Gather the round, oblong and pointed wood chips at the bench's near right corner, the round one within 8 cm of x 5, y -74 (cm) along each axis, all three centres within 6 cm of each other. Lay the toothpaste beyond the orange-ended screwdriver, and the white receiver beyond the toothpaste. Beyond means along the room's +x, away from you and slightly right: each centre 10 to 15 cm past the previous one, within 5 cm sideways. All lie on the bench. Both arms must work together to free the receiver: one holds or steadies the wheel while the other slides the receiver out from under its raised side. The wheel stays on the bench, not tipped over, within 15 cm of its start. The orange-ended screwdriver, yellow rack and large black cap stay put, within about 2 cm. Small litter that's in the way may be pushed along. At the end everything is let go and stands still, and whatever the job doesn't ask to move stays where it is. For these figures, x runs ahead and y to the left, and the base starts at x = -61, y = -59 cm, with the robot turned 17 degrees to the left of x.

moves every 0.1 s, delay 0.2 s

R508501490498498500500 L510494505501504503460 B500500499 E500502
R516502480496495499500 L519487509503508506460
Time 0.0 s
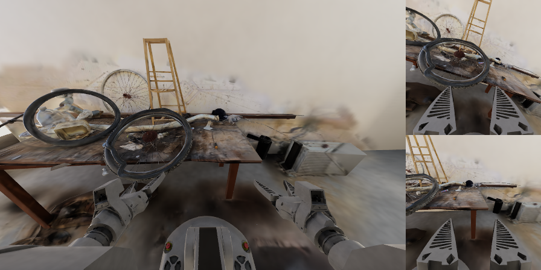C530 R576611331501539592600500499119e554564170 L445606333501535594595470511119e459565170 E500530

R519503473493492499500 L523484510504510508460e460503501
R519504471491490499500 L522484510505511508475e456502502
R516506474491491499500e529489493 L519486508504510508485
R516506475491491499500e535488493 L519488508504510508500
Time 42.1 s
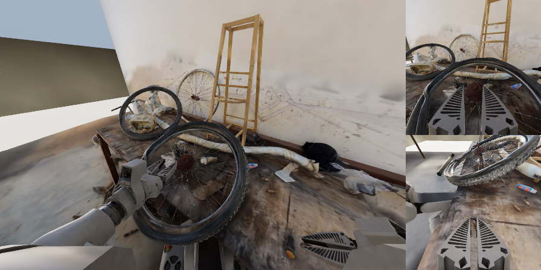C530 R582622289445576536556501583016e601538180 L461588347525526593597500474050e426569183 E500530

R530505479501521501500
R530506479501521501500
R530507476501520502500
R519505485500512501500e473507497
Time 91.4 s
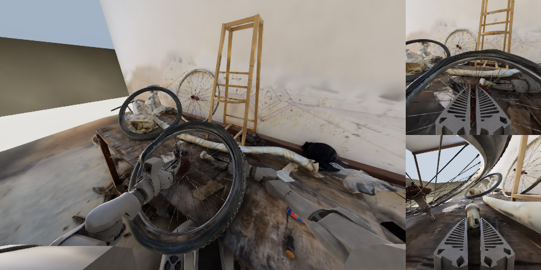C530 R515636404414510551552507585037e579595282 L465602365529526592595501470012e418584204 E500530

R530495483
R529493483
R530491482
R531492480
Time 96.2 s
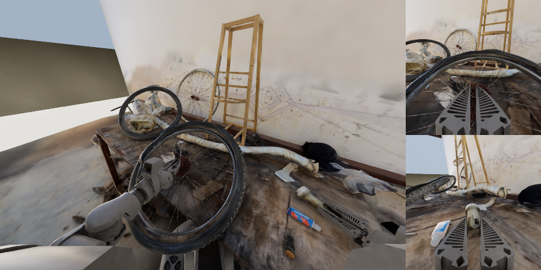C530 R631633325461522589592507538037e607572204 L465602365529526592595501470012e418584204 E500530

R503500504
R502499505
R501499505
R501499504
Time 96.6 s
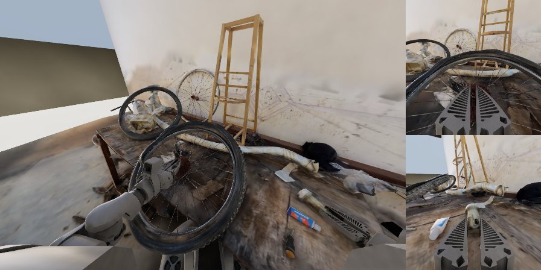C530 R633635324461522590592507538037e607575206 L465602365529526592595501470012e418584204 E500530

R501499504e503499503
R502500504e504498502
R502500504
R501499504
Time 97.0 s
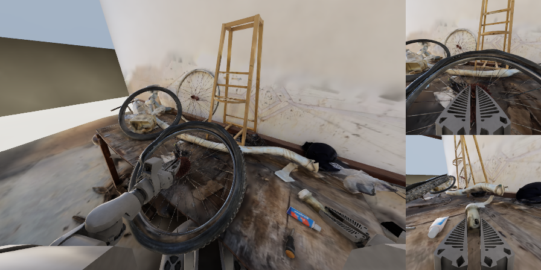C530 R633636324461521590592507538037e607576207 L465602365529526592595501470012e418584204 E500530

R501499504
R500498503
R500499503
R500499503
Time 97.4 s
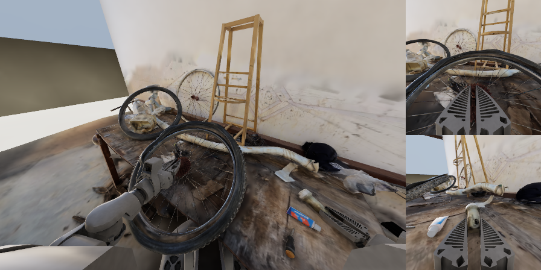C530 R633637324461520590592506539037e607576208 L465602365529526592595501470012e418584204 E500530

R500498503
R500498503
R500499503
R499499502
R499499502
R499499502
R499499502
R500499502
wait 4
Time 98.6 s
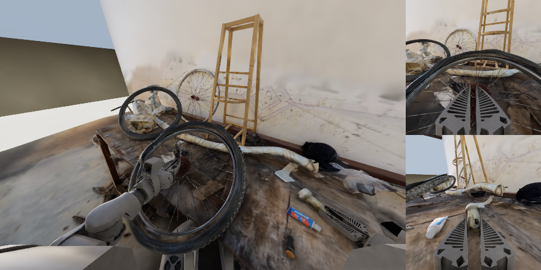C530 R633636325461520590592506538037e607576208 L465602365529526592595501470012e418584204 E500530

R500499500499501500535 L500500500500500500539
R500499500499501500535 L500500500500500500539
R501500496500500500522 L501498499500500500529
R502500496 L501497498500500500506
R505492493 L501491494
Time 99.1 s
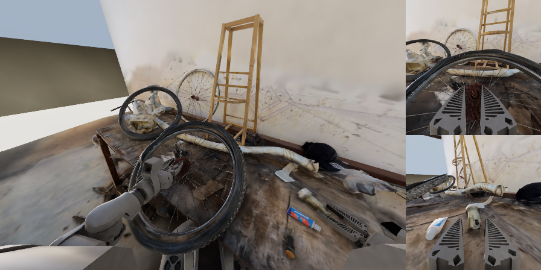C530 R633636325461521590592507538069e608575207 L465602365528526592596502470046e418584203 E500530

R507485487e505484489 L499485490
R507476480e508474480 L499480485
R506470478 L500477482
R505462479 L499473478
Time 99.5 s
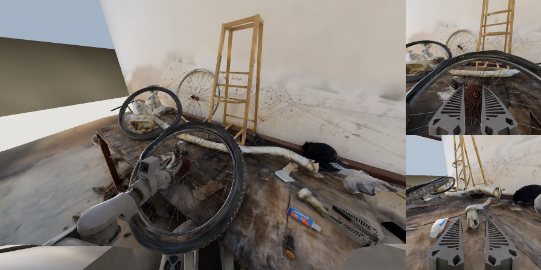C530 R636632321462520590593507537070e608572205 L463599362527526593596503471049e418582201 E500530

R503459481 L499470475
R501478487 L502481484
R499498493 L505494494
L505498498
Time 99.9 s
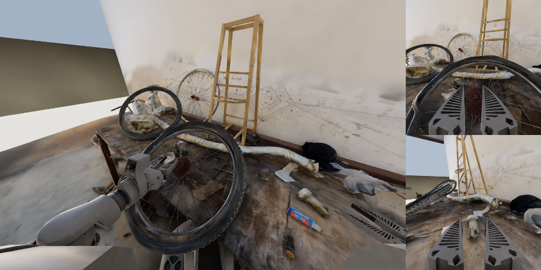C530 R638616315461519590592506538070e611560197 L460589354527526593596503471049e420576193 E500530

L505497499
L505496499
L505496499
L503497500
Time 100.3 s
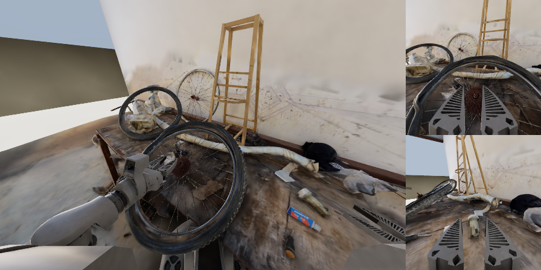C530 R638616314461520590592506538070e611558196 L461588353527527592596502471049e420576192 E500530

L502498500
hold
hold
hold
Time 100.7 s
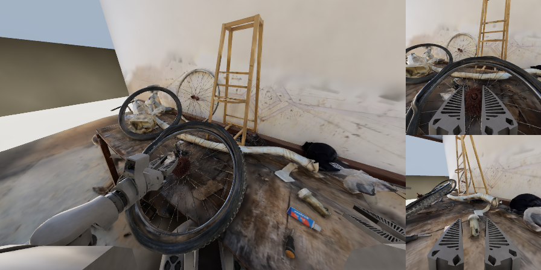C530 R638616314462520590592506538070e611558195 L461588353528526592596502470049e420576192 E500530

hold
hold
hold
hold
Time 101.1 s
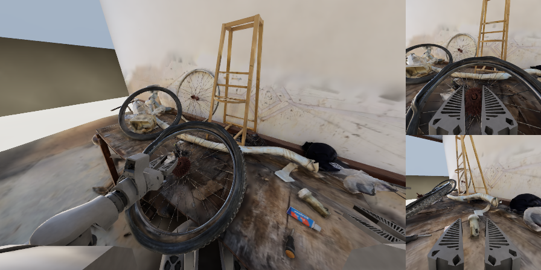C530 R638616314462520590592507538070e611558195 L461588353528526592596502470049e420576192 E500530

hold
hold
hold
hold
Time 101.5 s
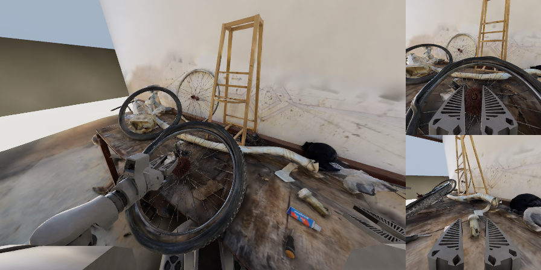C530 R638616314462520590592507538070e611558195 L462588353528526592595502470049e420576192 E500530

hold
hold
hold
hold
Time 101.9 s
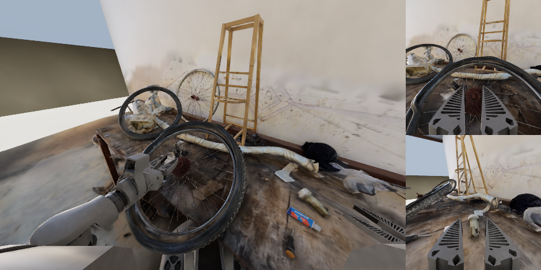C530 R638616314462520590592506538070e611558195 L462588353528526592595502470049e420576192 E500530

done
